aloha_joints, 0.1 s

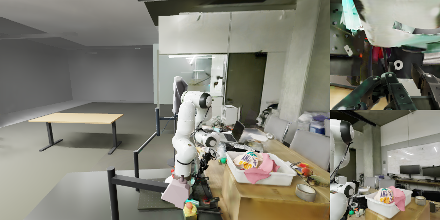R joints 16 4 27 -160 12 142 29, 176 203 145, -35 -13 -93, -12 99 -9, 25. Camera -115 -976 913, -1 98 -20, 100 1 0
[0.285, 0.074, 0.468, -2.798, 0.203, 2.477, 0.502, 0.29]

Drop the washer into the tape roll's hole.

[0.277, 0.172, 0.449, -2.720, 0.147, 2.413, 0.459, 0.30]
